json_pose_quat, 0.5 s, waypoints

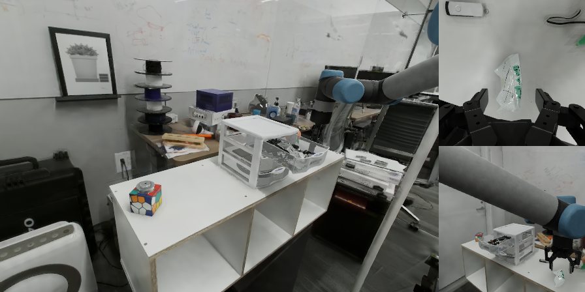R 667 -368 54, 0 0 -100, 36 -93 0, 64. Camera 288 477 375, 70 -60 -39, -63 -77 7
{"arm": {"position": [0.667, -0.368, 0.054], "rotation": [0.001, 0.983, 0.184, 0.001], "gripper": 0.064}}

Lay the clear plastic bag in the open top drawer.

{"arm": {"position": [0.671, -0.365, 0.023], "rotation": [-0.001, 0.983, 0.183, 0.000]}}
